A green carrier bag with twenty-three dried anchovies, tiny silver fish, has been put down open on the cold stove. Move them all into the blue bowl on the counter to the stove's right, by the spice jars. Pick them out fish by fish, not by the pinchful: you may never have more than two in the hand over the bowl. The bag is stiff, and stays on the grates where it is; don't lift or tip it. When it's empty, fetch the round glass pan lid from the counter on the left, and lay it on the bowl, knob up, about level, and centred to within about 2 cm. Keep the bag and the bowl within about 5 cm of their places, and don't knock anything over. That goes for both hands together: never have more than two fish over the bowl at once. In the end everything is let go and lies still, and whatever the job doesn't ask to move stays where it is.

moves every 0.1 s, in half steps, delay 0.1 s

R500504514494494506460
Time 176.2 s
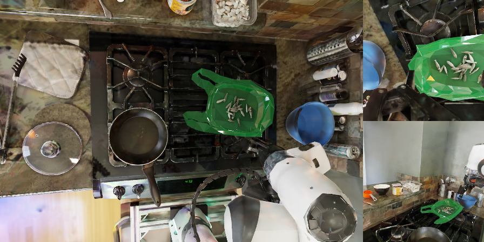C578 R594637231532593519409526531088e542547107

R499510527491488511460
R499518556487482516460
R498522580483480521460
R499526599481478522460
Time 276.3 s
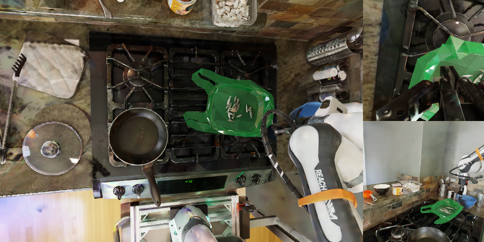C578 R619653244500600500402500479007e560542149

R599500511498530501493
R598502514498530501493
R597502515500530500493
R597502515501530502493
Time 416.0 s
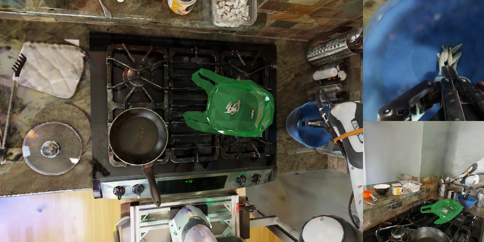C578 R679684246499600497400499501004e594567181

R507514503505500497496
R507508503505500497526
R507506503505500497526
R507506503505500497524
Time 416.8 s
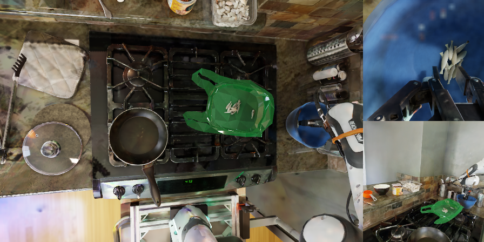C578 R680686246499600499400499501030e595568181

hold
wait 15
R499486498
R499470498
R499430498
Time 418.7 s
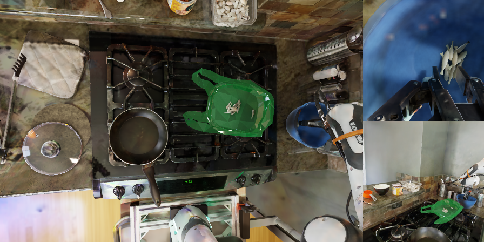C578 R680685246500600500400500501030e595567180

R498396497
R487372499498502501500
R481360501497504499500
R466376506496508501500
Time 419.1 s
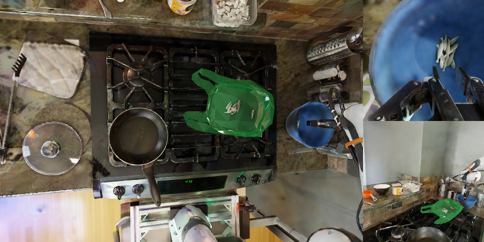C578 R679672247500600502400500501030e592562176

R456398510493510500500
R441426516492512498500
R433446518492514498500
R421468519492514498500
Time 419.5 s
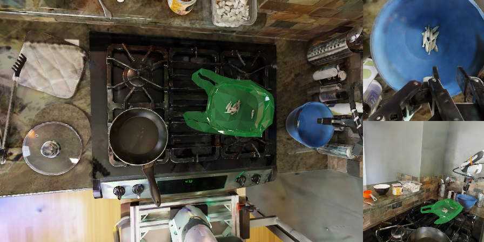C578 R672656250499600503400499504030e586556172

R415480516492514498500
R409490515492514498500
R409496515493514497500
R409498515493514497500
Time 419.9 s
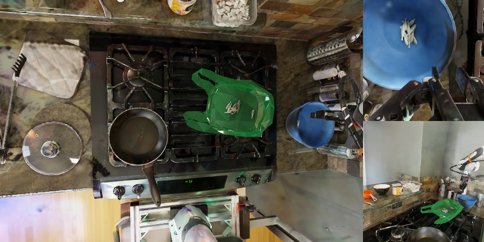C578 R659652254498600502401498510030e580553170

R411500518494514494500
R414500519496514493500
R416502522497514492500
R416502522497514492500
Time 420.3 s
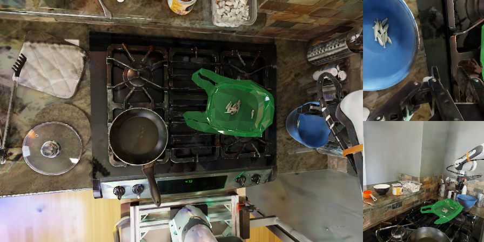C578 R644652258497600501401497515030e575550168

R417500524497514492500
R417500524498514494500
R419500526498514494500
R421500526498512494500
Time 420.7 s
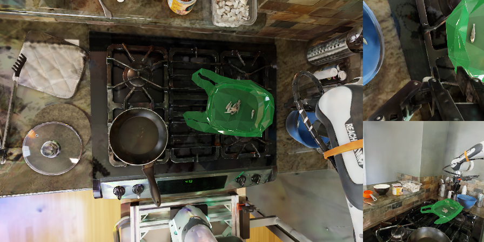C578 R630653262497600500402497521030e570548167

R421502526497512492500
R421506529497514492500
R421510529499514491500
R427516527500514493500
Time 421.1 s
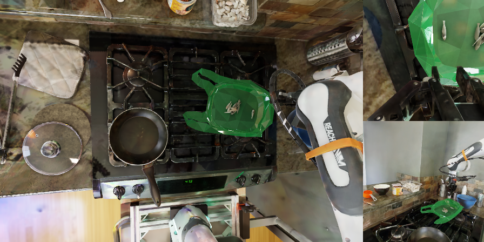C578 R616653267496600500403497526030e567547166

R439518524500512493500
R451518521500510493500
R465518516498510494500
R476516514498508494500
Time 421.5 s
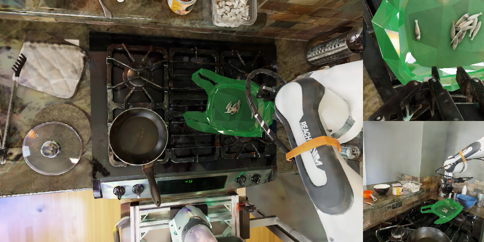C578 R605656270497600500405497530030e564547166

R483516514500508493500
R488514515500506493500
R490514514500506493500
R492514513497506492500
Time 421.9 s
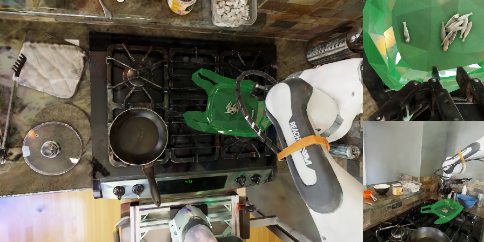C578 R600658271497600500405497532030e563547167

R493514514497506492500
R496512515500506493500
R498512516500504493500
R502512513500504493500
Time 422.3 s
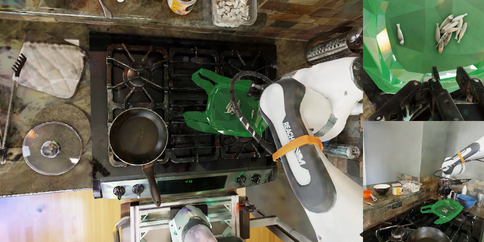C578 R598659271497600500406497533030e563547167

R504510514498504494500
R506508513498504494500
R509508513498504494500
R509508513498504494500
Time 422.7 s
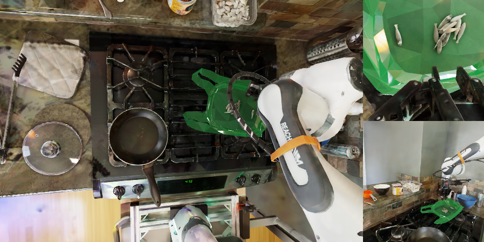C578 R597660271497600500406497534030e563547167

R509508513498502494500
R506506513
R504504514
R505500511
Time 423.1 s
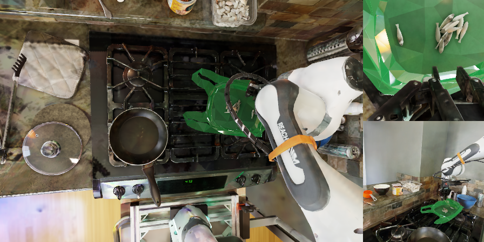C578 R598661271499600499406500535030e563547167

R504498509
R503498505
hold
hold
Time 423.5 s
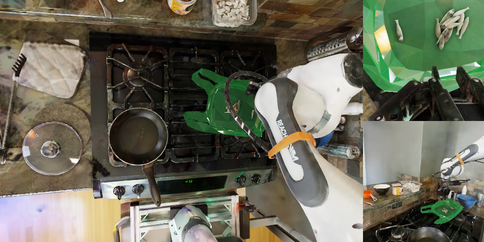C578 R598661273500600500406500535030e563547169

hold
R499498496
R499498496
R499498496
R499498496
R499498496
R499498496
R499498496
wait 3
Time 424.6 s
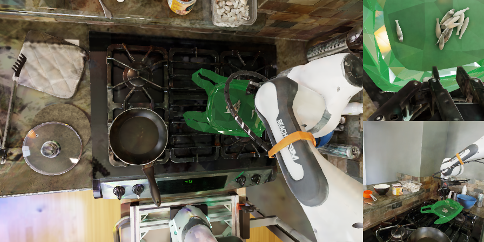C578 R598661273500600499406500535030e563547169

hold
R489502498500508500500
R475504495500516500500
R454516492500524500500
R433528490500526500500
R433550487502528499500
